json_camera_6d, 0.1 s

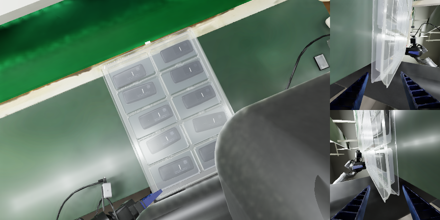R 258 127 863, -91 24 34, 36 7 93, 67. L -28 253 844, 75 -48 46, 30 -37 -88, 67. Camera 899, 0 -15 -99
{"right": {"position": [0.258, 0.127, 0.863], "rotation": [-0.204, -0.968, 0.147, 0.361, 0.065, 0.930], "gripper": 0.067}, "left": {"position": [-0.028, 0.253, 0.844], "rotation": [-0.586, -0.800, 0.132, 0.301, -0.366, -0.880], "gripper": 0.067}}

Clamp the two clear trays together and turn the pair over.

{"right": {"position": [0.253, 0.128, 0.866], "rotation": [-0.202, -0.968, 0.150, 0.366, 0.067, 0.928], "gripper": 0.067}, "left": {"position": [-0.024, 0.249, 0.847], "rotation": [-0.586, -0.800, 0.130, 0.302, -0.364, -0.881], "gripper": 0.066}}
